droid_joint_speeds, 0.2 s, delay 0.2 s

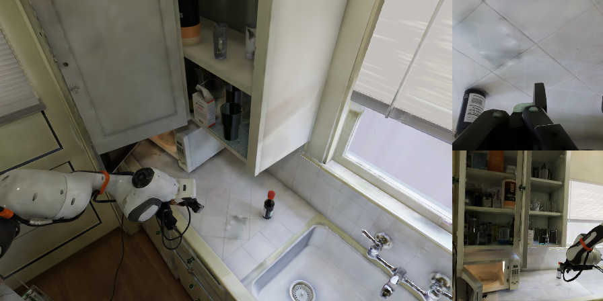R joints 4 3 -19 -134 7 169 -5, 609 -179 206, 50 -14 -86, 29 96 2, 44. Camera 107 -622 1098, 63 39 -68, 53 -85 0

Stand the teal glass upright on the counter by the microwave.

[0.00, 0.01, 0.00, 0.44, -0.04, -0.20, 0.03, 0.50]
